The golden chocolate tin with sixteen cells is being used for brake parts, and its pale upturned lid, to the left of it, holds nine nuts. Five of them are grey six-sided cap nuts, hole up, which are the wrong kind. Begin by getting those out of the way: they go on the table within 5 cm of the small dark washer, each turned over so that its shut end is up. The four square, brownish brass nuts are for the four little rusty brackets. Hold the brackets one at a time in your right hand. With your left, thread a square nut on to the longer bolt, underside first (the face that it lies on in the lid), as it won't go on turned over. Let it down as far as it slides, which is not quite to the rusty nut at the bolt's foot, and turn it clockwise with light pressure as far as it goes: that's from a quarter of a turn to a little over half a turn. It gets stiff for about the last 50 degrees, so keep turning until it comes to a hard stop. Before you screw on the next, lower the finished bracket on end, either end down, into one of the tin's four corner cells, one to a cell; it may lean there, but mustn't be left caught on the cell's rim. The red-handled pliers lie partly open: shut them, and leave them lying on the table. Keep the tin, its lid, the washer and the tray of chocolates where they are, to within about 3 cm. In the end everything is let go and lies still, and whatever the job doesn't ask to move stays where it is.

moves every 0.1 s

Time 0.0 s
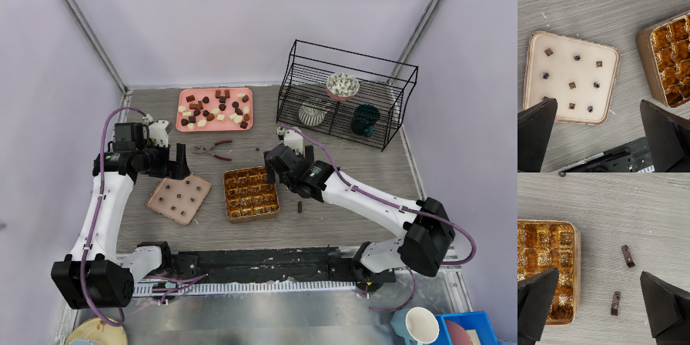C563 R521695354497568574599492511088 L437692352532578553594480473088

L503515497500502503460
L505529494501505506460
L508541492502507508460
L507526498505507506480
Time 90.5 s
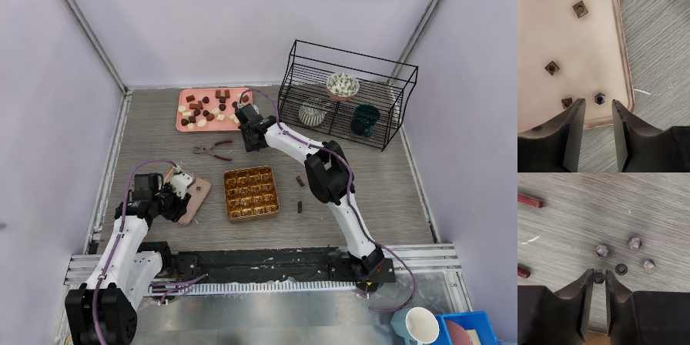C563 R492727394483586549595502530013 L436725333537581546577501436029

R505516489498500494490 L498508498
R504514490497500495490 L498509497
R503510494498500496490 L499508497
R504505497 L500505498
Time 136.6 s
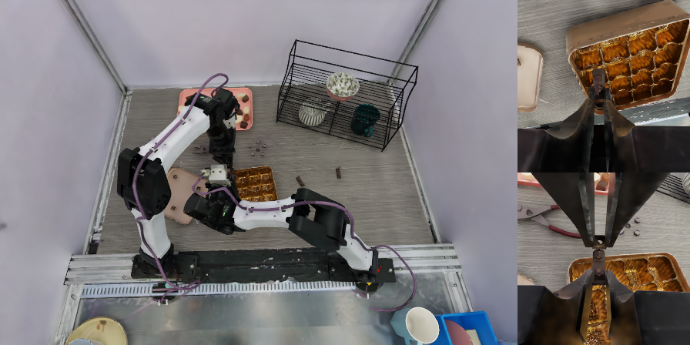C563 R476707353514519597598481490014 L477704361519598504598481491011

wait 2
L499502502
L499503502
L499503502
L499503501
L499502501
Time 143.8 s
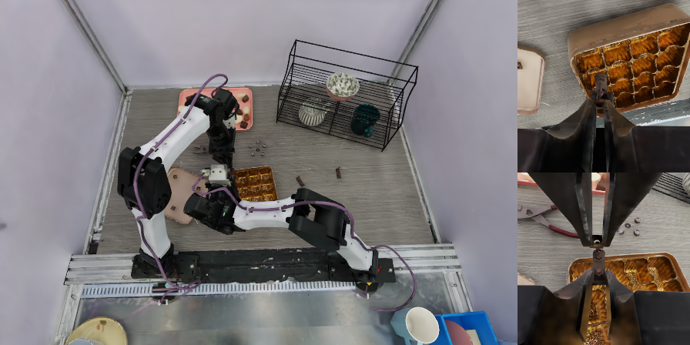C563 R476707353514519597598481490014 L476705362519598504598481491011

L501502502
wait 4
L501501501
L501503501
L501505502
L501506502
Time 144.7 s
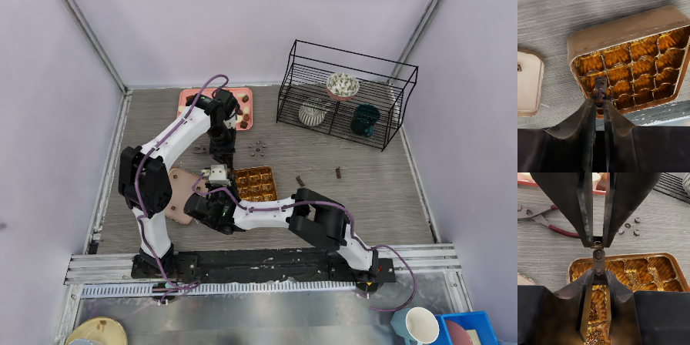C563 R476707353514519597598481490014 L477706362519598504598481491011

L501505502
L501503502
L501502502
L500501502
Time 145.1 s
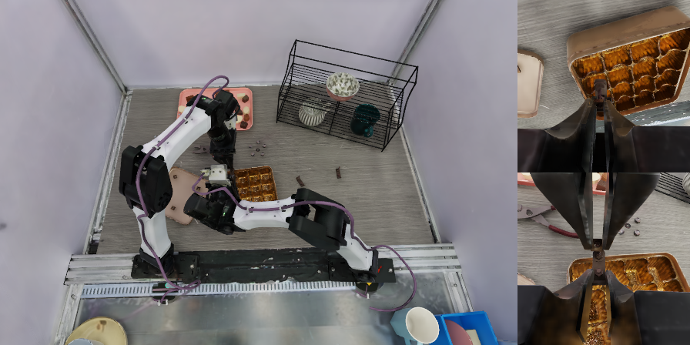C563 R476707353514519597598481490014 L477707362519598504598481491011

L500501502
hold
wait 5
L500500500500492500490
L499503499498485500490
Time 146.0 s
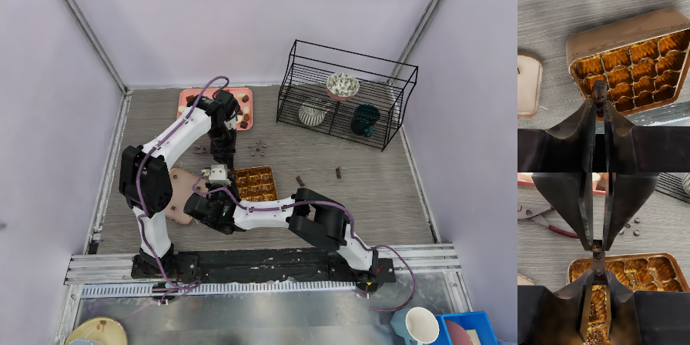C563 R476707354514519597598481490014 L477708363520598504598481492011

L499505499497478499490
L498503499496473499490
L498500499496471499490
R500498500 L498497499496470499490
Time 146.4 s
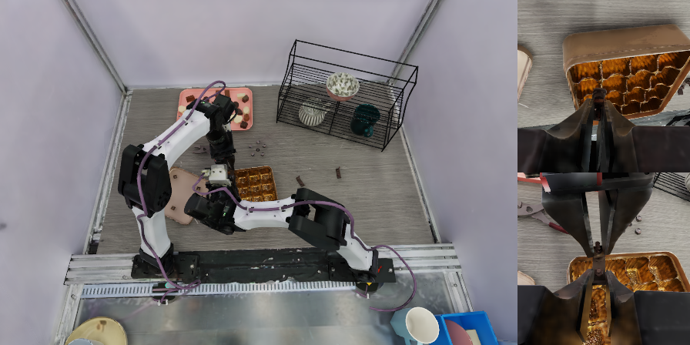C563 R476708353513520597598480491014 L477711362520598503597480514011

R500496500 L498496499497469499490
R500496500 L498496499496469499490
R500496500 L498496499496469499490
R500496501 L498497499496469499490
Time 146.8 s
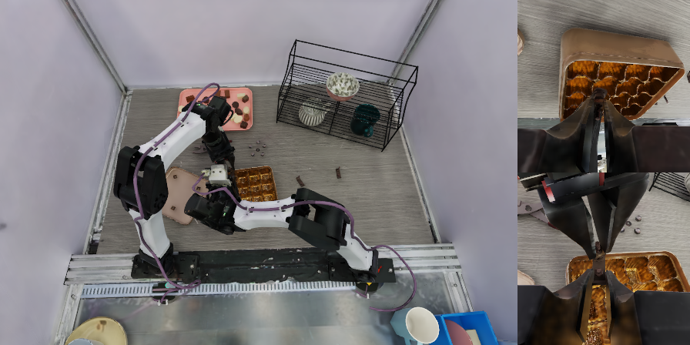C563 R476708353513521597598480491014 L477711363520598504589480540012

R499495501 L498497499496469499490
R499495501 L498497499496469500490
R499495501 L498497499495469500490
R499496501 L498498499495468500490
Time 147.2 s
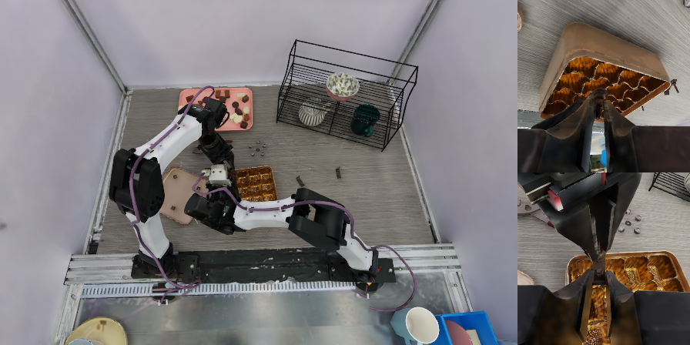C563 R476708353513521597597479491014 L476711363519598504576482563012

R499496501 L498498499495468500490
R499496501 L499498499495468500490
R499496501 L499498498495468500490
R499496501 L499498498495468499490
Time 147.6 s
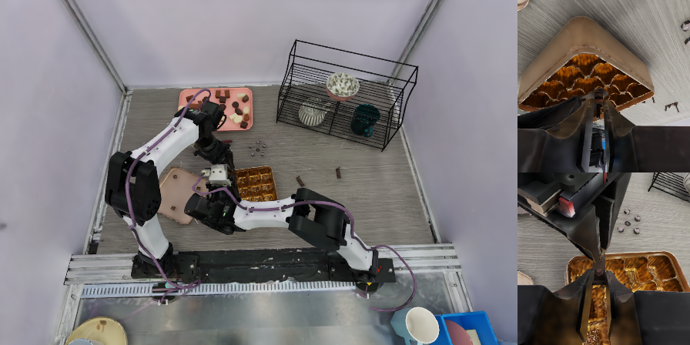C563 R476708353513520597597479491014 L476711362519598505556485582012

R499496500 L499498498495468499490
R498496500 L499499498495469500490
R498497500 L498499498494469500490
R498497500 L498499498494468500490
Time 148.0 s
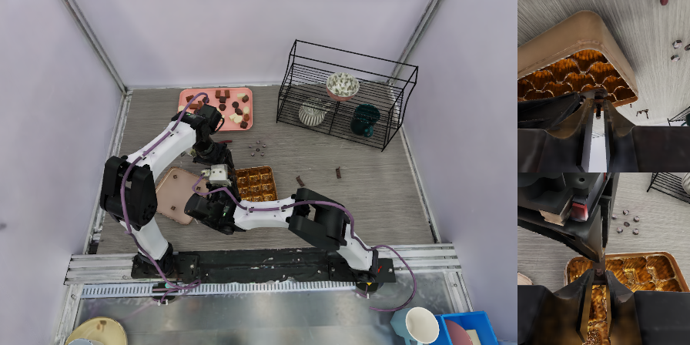C563 R476708353514520597597479490014 L475711362518598505533489594011

R498497500 L498500498494468500490
R498497500 L498500498495468500490
R498498500 L499500499498484501490
R498498500 L498500501501500502490
